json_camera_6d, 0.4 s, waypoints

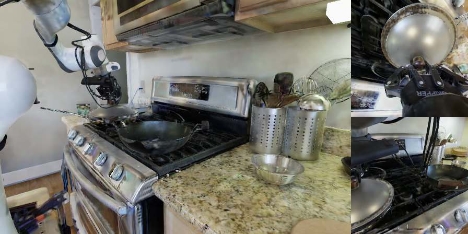R -338 -81 1051, 13 83 54, -94 -7 34, 42. Camera 297, 0 -98 -21
{"arm": {"position": [-0.338, -0.081, 1.051], "rotation": [-0.320, 0.555, -0.768, -0.938, -0.073, 0.338], "gripper": 0.042}}

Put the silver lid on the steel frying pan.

{"arm": {"position": [-0.336, -0.064, 1.052], "rotation": [-0.321, 0.552, -0.769, -0.938, -0.075, 0.338], "gripper": 0.008}}
